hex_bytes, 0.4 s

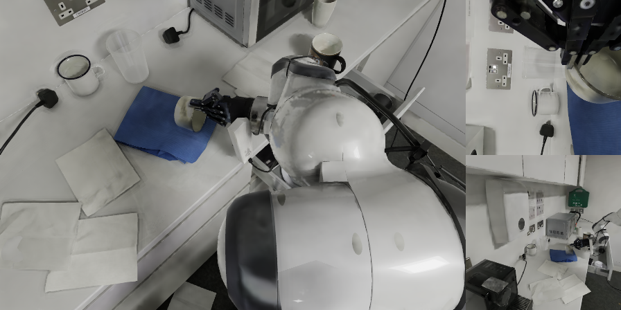R -101 645 484, -92 20 33, 19 98 -8, 4. Camera 741, 0 89 46, 100 0 0

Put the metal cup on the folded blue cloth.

8028007F87FA8047F9FFF
